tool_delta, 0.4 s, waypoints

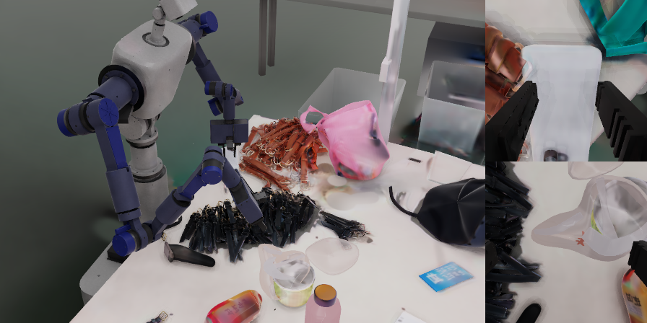R 48 1065 1259, 45 89 13, 27 0 -96, 82. L -54 1227 1846, -1 100 -5, -100 -1 -8, 35. Camera 1301, 0 56 83, 100 0 0

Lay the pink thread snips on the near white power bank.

R500500500500500500499 L616521507500507496506
